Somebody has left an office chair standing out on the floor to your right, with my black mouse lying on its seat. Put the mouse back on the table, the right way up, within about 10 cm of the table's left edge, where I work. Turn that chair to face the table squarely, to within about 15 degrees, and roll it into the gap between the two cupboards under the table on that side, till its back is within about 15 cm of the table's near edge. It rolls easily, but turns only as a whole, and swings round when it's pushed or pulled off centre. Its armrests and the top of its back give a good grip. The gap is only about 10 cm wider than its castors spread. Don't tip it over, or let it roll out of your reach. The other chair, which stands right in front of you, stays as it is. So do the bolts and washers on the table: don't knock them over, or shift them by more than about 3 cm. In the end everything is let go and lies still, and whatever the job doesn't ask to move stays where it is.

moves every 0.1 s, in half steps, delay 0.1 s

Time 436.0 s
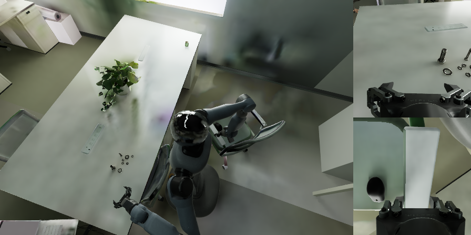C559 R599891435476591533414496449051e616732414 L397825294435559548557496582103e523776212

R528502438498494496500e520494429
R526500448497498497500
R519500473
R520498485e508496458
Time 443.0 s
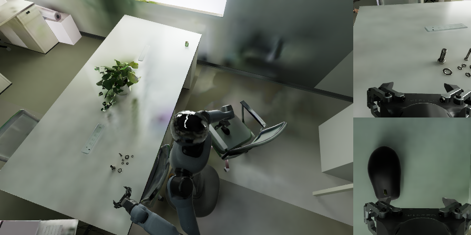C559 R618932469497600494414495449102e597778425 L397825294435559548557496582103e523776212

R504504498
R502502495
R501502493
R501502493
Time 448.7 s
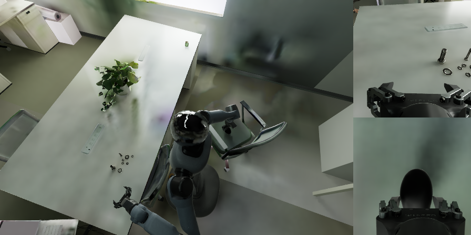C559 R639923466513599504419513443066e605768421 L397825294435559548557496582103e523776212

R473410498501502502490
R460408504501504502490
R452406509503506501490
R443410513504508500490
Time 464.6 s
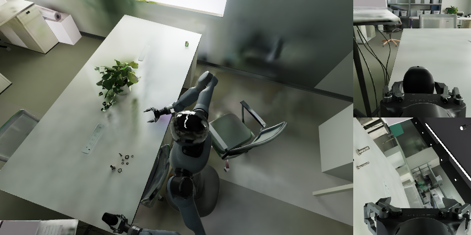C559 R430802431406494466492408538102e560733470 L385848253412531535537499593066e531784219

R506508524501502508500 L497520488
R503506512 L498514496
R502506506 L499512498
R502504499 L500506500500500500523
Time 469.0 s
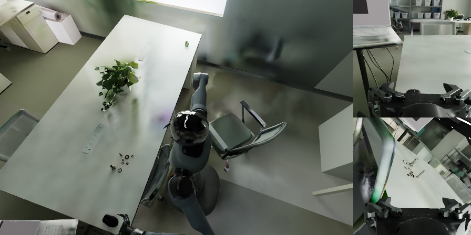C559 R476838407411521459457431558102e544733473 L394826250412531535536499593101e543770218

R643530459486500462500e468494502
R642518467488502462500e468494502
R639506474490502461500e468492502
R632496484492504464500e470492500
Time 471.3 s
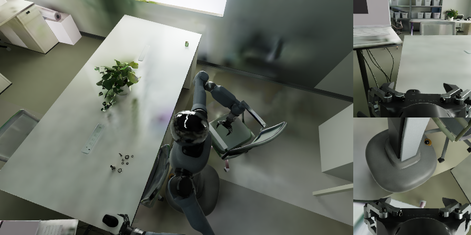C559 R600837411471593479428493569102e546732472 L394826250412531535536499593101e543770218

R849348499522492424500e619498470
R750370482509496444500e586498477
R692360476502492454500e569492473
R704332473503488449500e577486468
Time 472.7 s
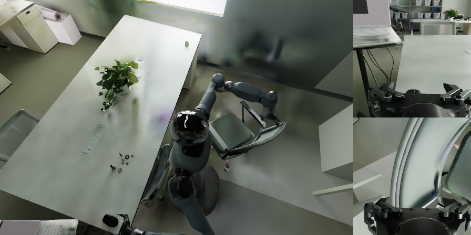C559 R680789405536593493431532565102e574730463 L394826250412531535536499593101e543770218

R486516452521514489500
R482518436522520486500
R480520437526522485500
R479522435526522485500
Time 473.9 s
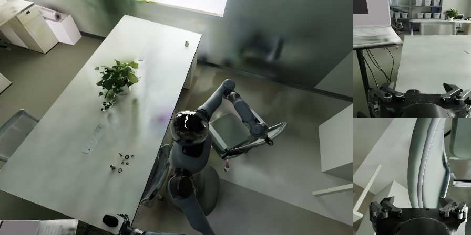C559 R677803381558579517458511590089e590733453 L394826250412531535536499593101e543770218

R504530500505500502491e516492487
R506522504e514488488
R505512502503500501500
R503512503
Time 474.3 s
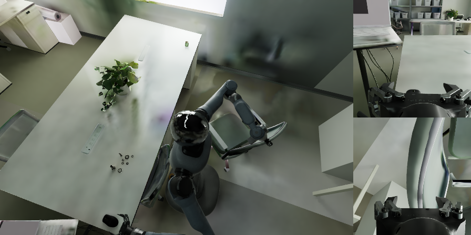C559 R678808381558579520458508591078e592732451 L394826250412531535536499593101e543770218

R504512500504500500500
R503516503
R503518501
R503514503
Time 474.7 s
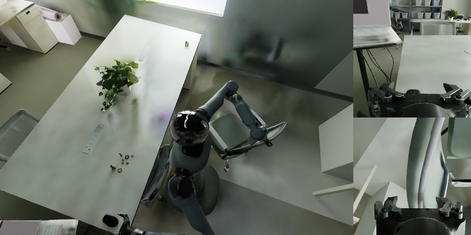C559 R679811382558579521458506591078e594732449 L394826250412531535536499593101e543770218

R503508501503500501460
R501502502502500499460e505492496
R500502500502500499460
R498502501500500500460
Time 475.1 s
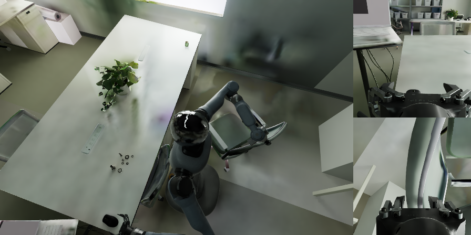C559 R679812382558579522458505591043e595732448 L394826250412531535536499593101e543770218

R497502499500500500462
R497502499500500500462
R497502499500500500462
hold
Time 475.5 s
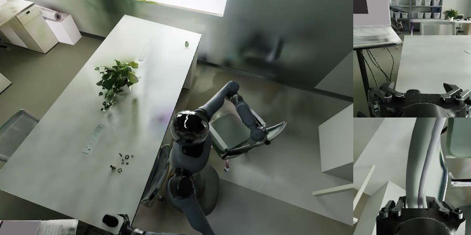C559 R679812382558579522458505591038e595732448 L394826250412531535536499593101e543770218

hold
hold
hold
R501502502500500500507
R504502505
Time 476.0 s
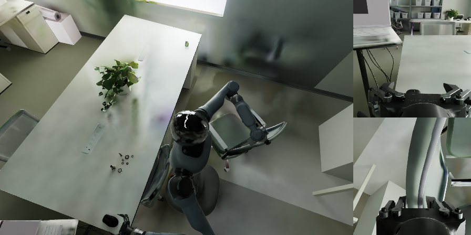C559 R679812382558578522458505591038e595731448 L394826250412531535536499593101e543770218

R511502511500498500500
R516502517500496500500
R527500528500492500500
R533500538500490500500
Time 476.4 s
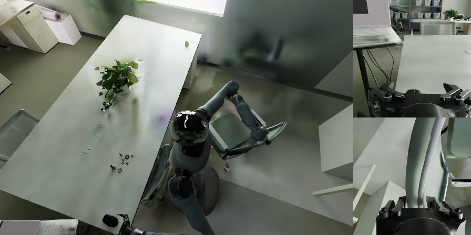C559 R681812382558579522458506590039e595731448 L394826250412531535536499593101e543770218

R545500555502486499500
R555500568502484499500
R546500563503484501507
R545498566502484499500
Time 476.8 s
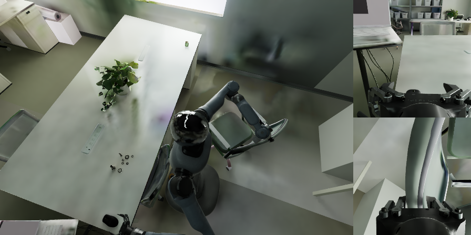C559 R688812389556579525452506588039e595731448 L394826250412531535536499593101e543770218

R549498566502486499500
R555498568502486499500
R554496573502484499500
R551496576502482499500
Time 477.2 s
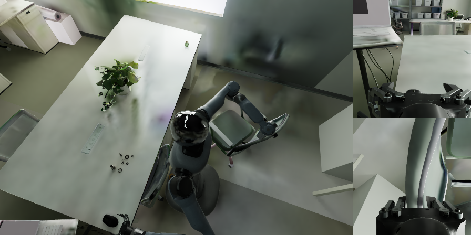C559 R697812399554579529446505584039e596731447 L394826250412531535536499593101e543770218

R549496577502482499500
R548496578502484499500
R548496578501484497500
R544496579501484497500
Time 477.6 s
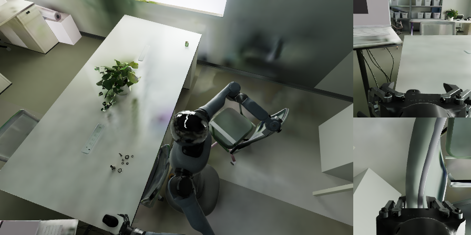C559 R706812411551579534439505579039e597732446 L394826250412531535536499593101e543770218

R542496580502484499500
R540498581502484499500
R539498583502484499500
R534498586502484499500
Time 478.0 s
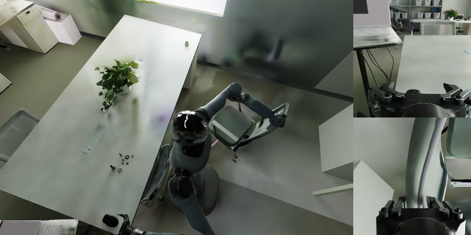C559 R714812423548579538433506574039e599732444 L394826250412531535536499593101e543770218

R530498587502484499500
R527496591503484501500
R526496593503482501500
R522496595502482499500
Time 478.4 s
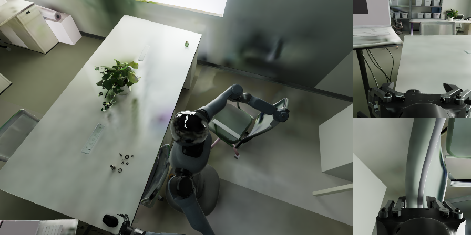C559 R721812436545579541427505569039e601733442 L394826250412531535536499593101e543770218

R520496594502484499500
R513498594502484499500
R510498596502484499500
R506498597503484501500
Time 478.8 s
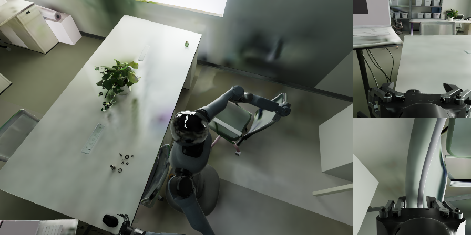C559 R725812450542579544422506563039e603734439 L394826250412531535536499593101e543770218

R500498600503484501500
R496498599502484499500
R490498600503484501500
R485498599503484501500
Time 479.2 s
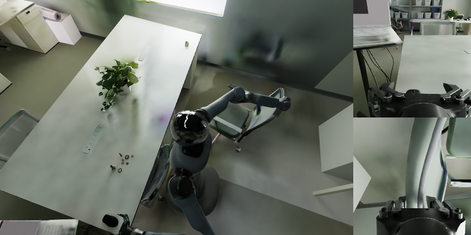C559 R727812464539579547418506557039e604735438 L394826250412531535536499593101e543770218

R482498601504484500500
R477498601504486500500
R474498598503486501500
R469498597503488501500
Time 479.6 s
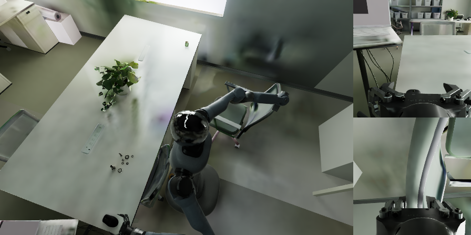C559 R725812479536579549415506552039e604736437 L394826250412531535536499593101e543770218

R463496598503486501500
R457496598503486501500
R453498600503488501500
R449498601505488502500
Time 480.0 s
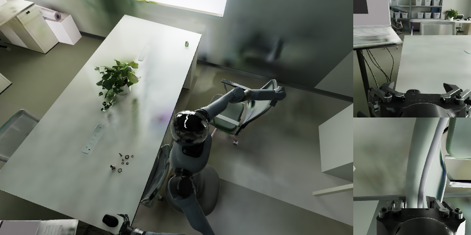C559 R721812491534580550412507548039e603737439 L394826250412531535536499593101e543770218

R448498598505488502500
R458498572503490503500
R463496561503490501500
R470496552503492501500
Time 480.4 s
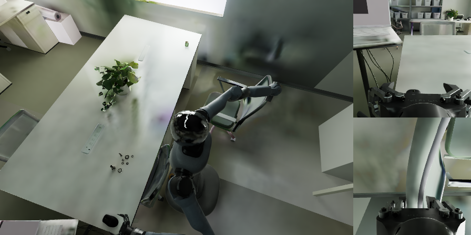C559 R715812504530579553410506543039e600737442 L394826250412531535536499593101e543770218

R475496545
R483496533
R481496532
R478496535
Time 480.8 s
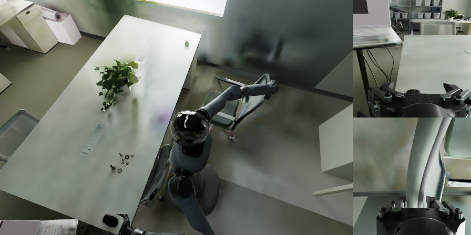C559 R712812509530579553410506542039e599737444 L394826250412531535536499593101e543770218

R476496540
R475496539503494501500
R476496536503494501500
R479496533503494501500
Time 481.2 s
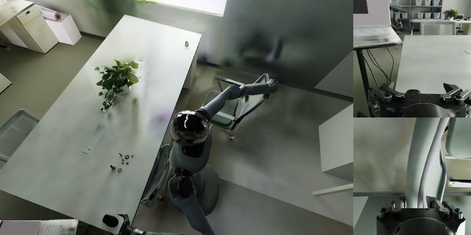C559 R711812510531579552410506543039e598737445 L394826250412531535536499593101e543770218

R486496523
R491496515503498501500
R495496509503500501500
R498496505
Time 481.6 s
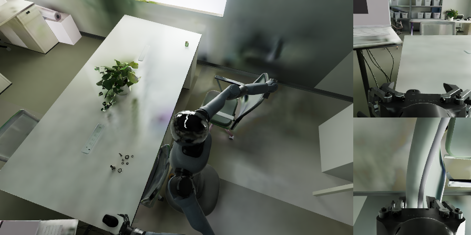C559 R710812512530579553410506542039e597737445 L394826250412531535536499593101e543770218

R498496505
R496496506
R496496506
R498496505
R498496505
R496496506
R498496505
R498496505
R498498505
R498498505
R498498505
R498498505
R498498505
R497498508
R493498509
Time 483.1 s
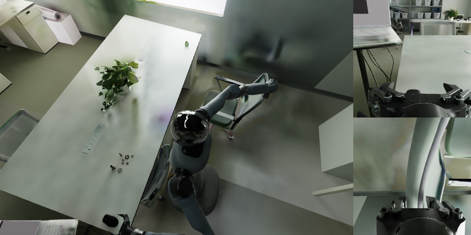C559 R710812512530579553410505542038e597736446 L394826250412531535536499593101e543770218

R486500514
R481502521
R472502531503496501500
R463502537503494501500
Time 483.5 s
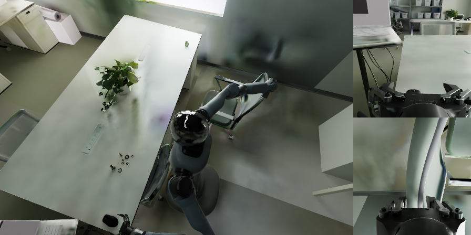C559 R709812513531579553410506543039e596736447 L394826250412531535536499593101e543770218

R454502545501492502500
R448504552502492504500
R441504557502494504500
R438504559502494504500
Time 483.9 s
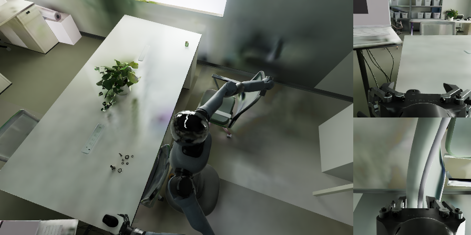C559 R701811521529579554408507539038e590735453 L394826250412531535536499593101e543770218

R436506559501494502500
R438506559
R440506553502496504500
R441506551
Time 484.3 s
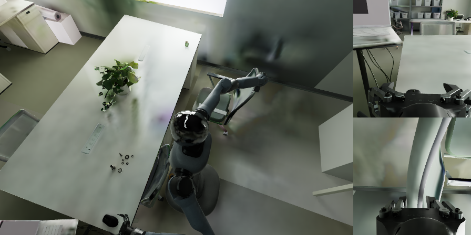C559 R691811531527579555407506536038e583734458 L394826250412531535536499593101e543770218

R446506547501498502500
R445508545
R443508545501496502500
R441506546
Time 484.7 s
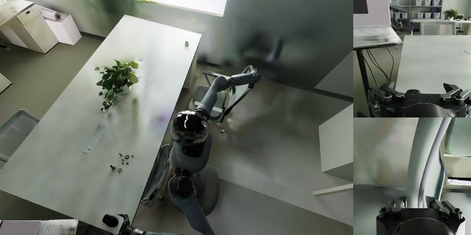C559 R681811541526579556406506534038e575734463 L394826250412531535536499593101e543770218

R438506548501496502500
R436508549
R433508552502496504500
R433506552500496504500
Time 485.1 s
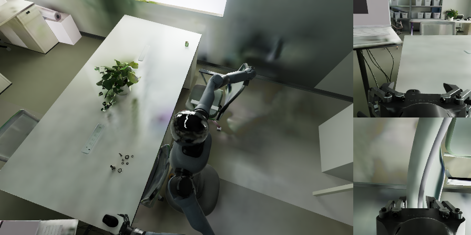C559 R671811550525578557406507532038e568733466 L394826250412531535536499593101e543770218

R432508550499496503500
R432506550501494502500
R429506549502496504500
R429506547502496504500
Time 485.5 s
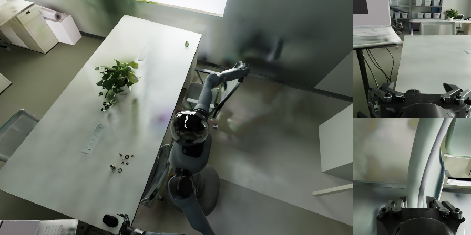C559 R660811559523579557405507530038e562733469 L394826250412531535536499593101e543770218

R431508546
R430508545
R435506540499496503500
R443506535
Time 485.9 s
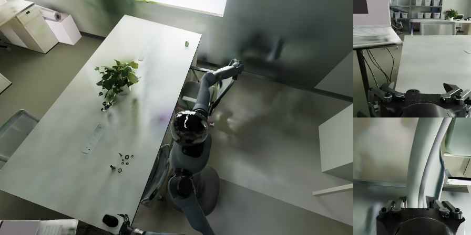C559 R648811568522579558404507528038e556732471 L394826250412531535536499593101e543770218

R455506527
R465506519
R473506513
R480506508
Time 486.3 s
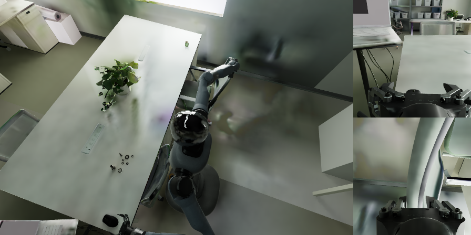C559 R639811574521579558404506526037e552732472 L394826250412531535536499593101e543770218

R485506506
R487506505
R485506506
R490506502
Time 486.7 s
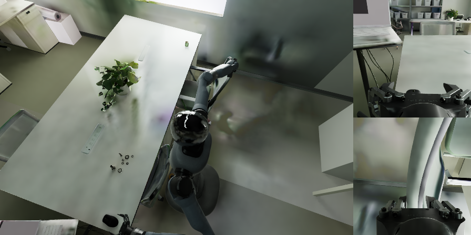C559 R638811574522579558404507527037e551732472 L394826250412531535536499593101e543770218

R495504498502502504500
R500504496
R503506492
R501506493
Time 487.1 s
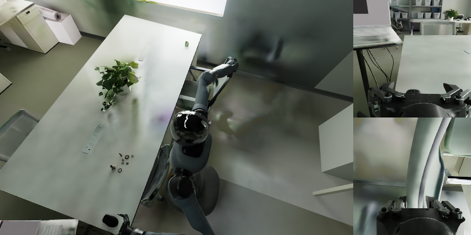C559 R638811575521578558404506527037e551732472 L394826250412531535536499593101e543770218

R501506493
R503506492
R504506494
R502506495
R502506495
R502504495
R502504495
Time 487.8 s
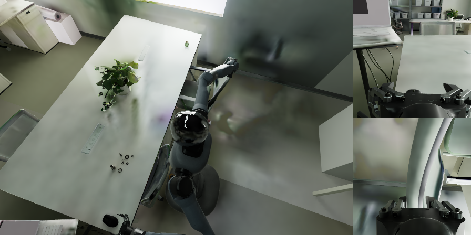C559 R638812574521579558404505527037e551732472 L394826250412531535536499593101e543770218

R503502497
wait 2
R500500500
R496500502
R489500505
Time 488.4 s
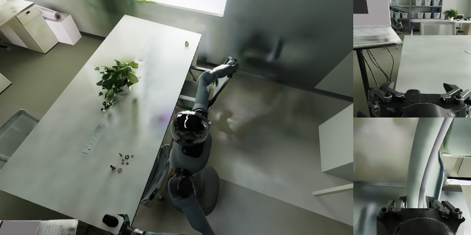C559 R638812574521579558404505528037e551732472 L394826250412531535536499593101e543770218

R480500508
R465500515
R453500522
R435498531502494504500
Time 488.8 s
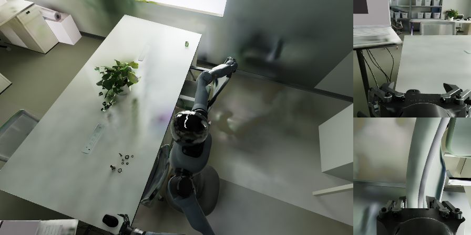C559 R637812574523579557405507530039e549732472 L394826250412531535536499593101e543770218

R420498538502490504500
R406498546504490505500
R398498551504492505500
R394498553504494505500
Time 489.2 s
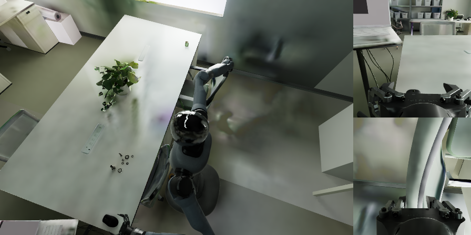C559 R629812577523579556404508528039e543731473 L394826250412531535536499593101e543770218

R395498550502494506500
R400498546502494506500
R407496543503494503500
R412496539503494503500
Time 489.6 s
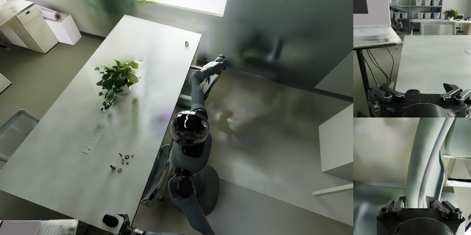C559 R613812584521579557404507527038e535730473 L394826250412531535536499593101e543770218

R416498537e476482499
R415498536e480480500
R411496537
R406496539
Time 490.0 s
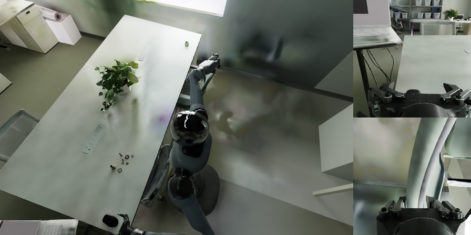C559 R601813589522579557404507527038e531727473 L394826250412531535536499593101e543770218

R400494542502494504500
R397494543502494506500
R393494545504494505500
R395494544504494505500
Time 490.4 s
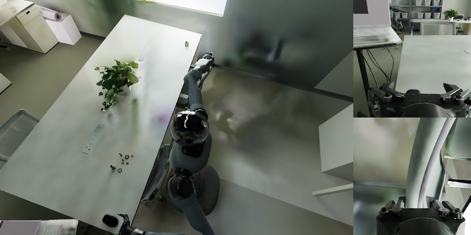C559 R588813594522579557404508527039e528727473 L394826250412531535536499593101e543770218

R396492541504494505500e491496499
R400492540504494505500e496498500
R401492539504494505500
R411490535503494503500
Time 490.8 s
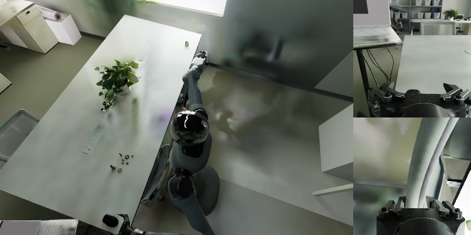C559 R573813599521579557404507527039e526727473 L394826250412531535536499593101e543770218

R418490532503496503500
R435492527
R451492523
R471492514
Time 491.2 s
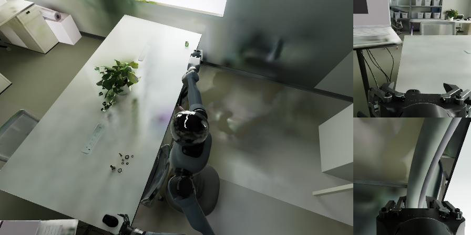C559 R561813604520579558404506526038e525731473 L394826250412531535536499593101e543770218

R488494507
R508498499500502500500
R519498494500504500500
R517500495500504500534
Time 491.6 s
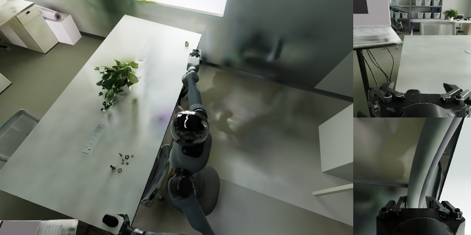C559 R559812605519579559403504525037e525732473 L394826250412531535536499593101e543770218

R517502495499504498534
R510502498499502498524
R504500500500500500507
R503498503
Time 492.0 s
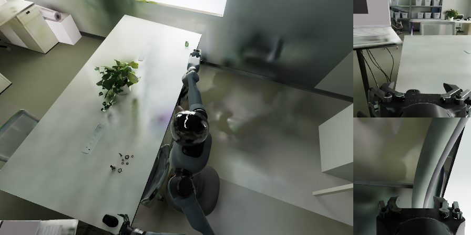C559 R560812604520579558404505527070e526731473 L394826250412531535536499593101e543770218

R505498502
hold
R494482496500500500505
R492464490500500500505
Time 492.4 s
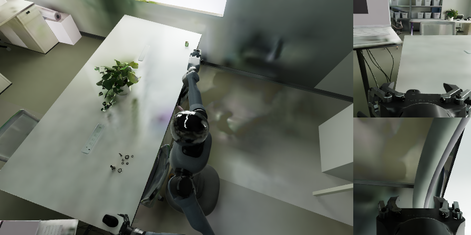C559 R561811604520579558404505527070e526730473 L394826250412531535536499593101e543770218

R487444484500500500516e479424491
R491436478500500500514e481416486
R486436476499500503522
R490434476498502501515
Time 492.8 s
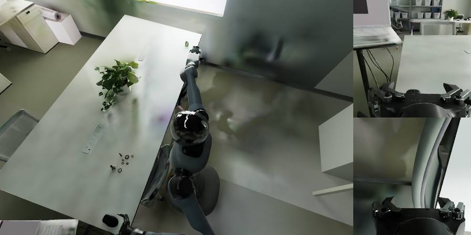C559 R558799601520579559404505526087e521717471 L394826250412531535536499593101e543770218

R494442481500502500513
R494452485500500500506
R500478489
R502494495e507488497
